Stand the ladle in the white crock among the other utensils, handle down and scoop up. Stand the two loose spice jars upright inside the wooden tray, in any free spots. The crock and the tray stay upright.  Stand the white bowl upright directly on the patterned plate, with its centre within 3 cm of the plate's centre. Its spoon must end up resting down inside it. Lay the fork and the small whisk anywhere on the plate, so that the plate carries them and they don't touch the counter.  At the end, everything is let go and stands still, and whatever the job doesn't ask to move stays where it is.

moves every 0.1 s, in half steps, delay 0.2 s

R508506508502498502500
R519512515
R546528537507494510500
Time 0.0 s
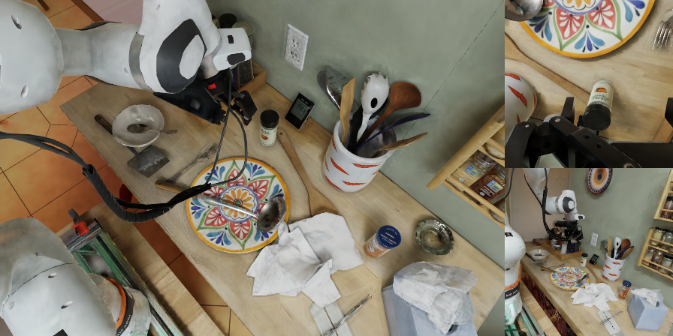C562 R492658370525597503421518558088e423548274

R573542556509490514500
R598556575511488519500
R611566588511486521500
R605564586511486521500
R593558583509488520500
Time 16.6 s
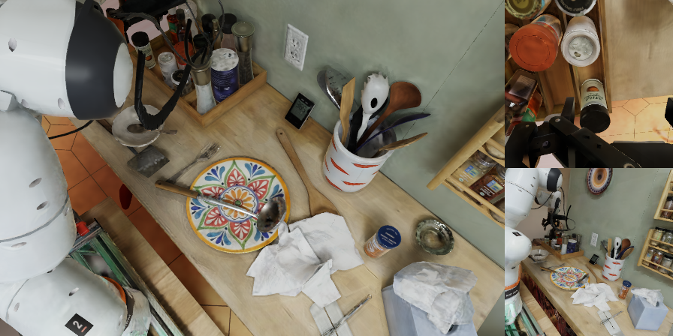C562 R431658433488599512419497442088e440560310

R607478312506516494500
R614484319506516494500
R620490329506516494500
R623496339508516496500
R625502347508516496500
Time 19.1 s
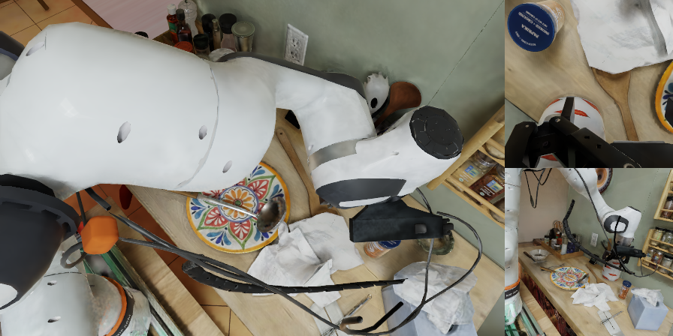C562 R557668319499599515400500496088e452552280

R596520460506502502500
R571514478506500502500
R551508489506500502500
R532504498506498502500
R520502503506496500500
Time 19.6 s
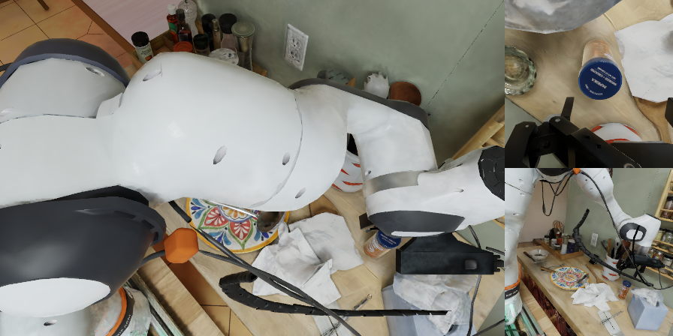C562 R575672308500599514400500502088e466558282

R512500505506496500500
R508500504506496500500
R506500504506496500500
R506500504506496502500
R504500502506496502500
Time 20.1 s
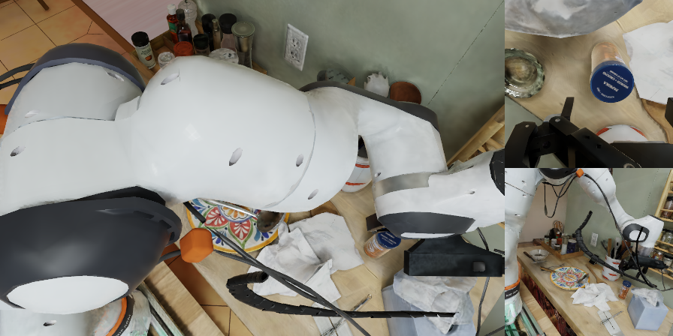C562 R577672308500599515400500501088e468559283

R504502502
hold
hold
R498500504
hold
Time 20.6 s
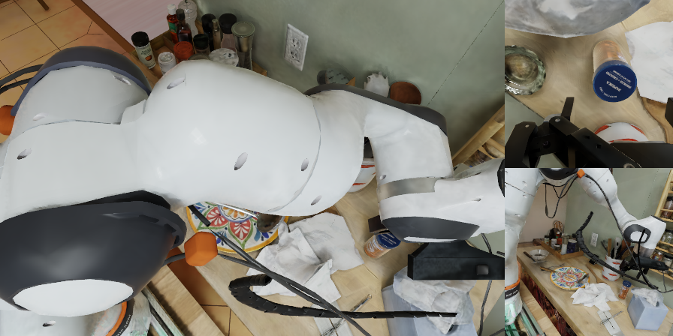C562 R578672308499599517400499500088e469559282

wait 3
R498510498
R498522498
R496548498
R496572498
R500584496
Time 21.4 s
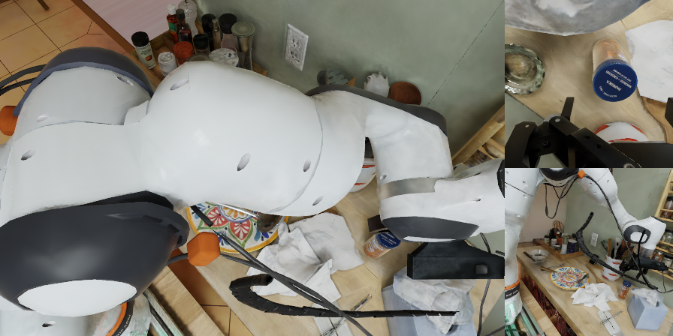C562 R578674308498598518400498500088e471560283

R500588496
R502572496
R502552498
R502528498
R502512498500502494500
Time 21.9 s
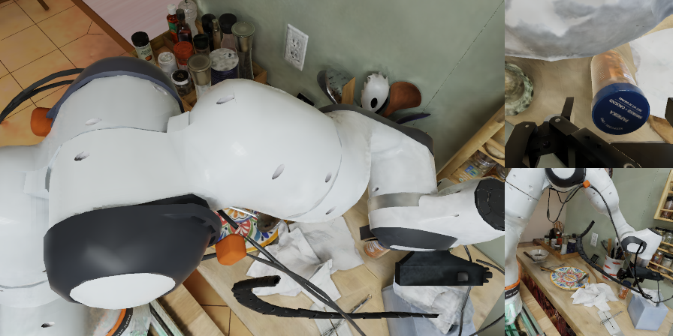C562 R577687308497598518400497500088e475564284

R502502498500502494460
R500500498500500494460
R500502498500500494460
R498502498500500494460
R496502498500500496460
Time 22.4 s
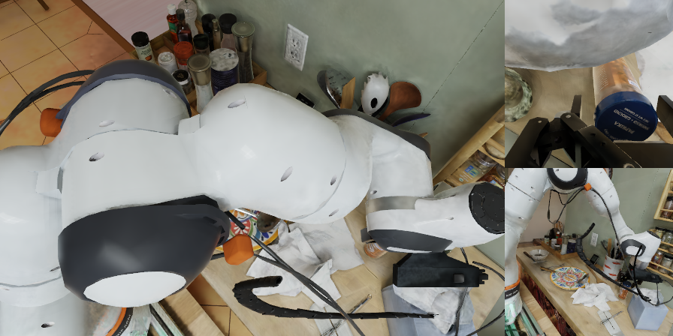C562 R578689308498598518400498500065e476565285

R494500498500500498460
R494498498500500500460
R494498498500500500460
R494498498500500500460
R494498498
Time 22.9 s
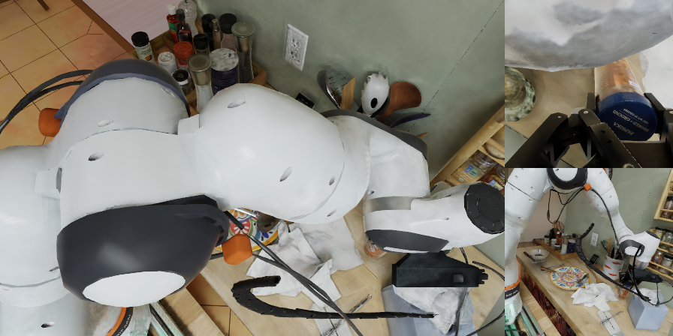C562 R578689308500598517400499500051e476565285

R494498498
R496498498
hold
R500488500
R502476500
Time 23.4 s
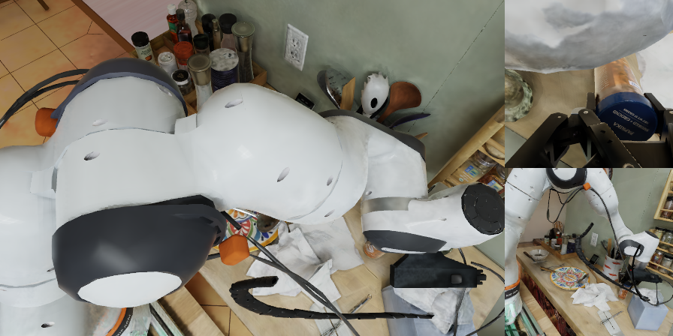C562 R577689308499598517400499500051e475564284

R502440500
R502408500
R482380509
R467366514498498502490
R426378532496494502490
R389400548494490502490
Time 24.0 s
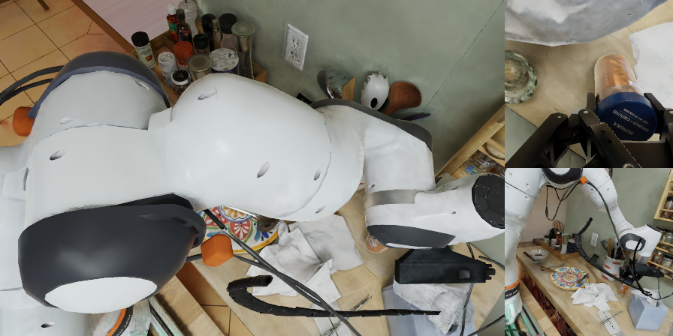C562 R576677310500598520400500498051e469560282

R354426566494488502490
R334444576492488502490
R328454576494488500490
R330458574494488498490
R336462575494488498490
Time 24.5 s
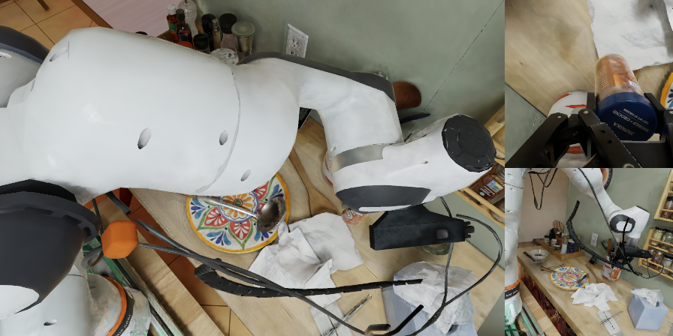C562 R553664323497598520401499488051e451551279

R342466577494488496490
R348472581496488494490
R353476585496488494490
R357480588498488494490
R361482592498488494490
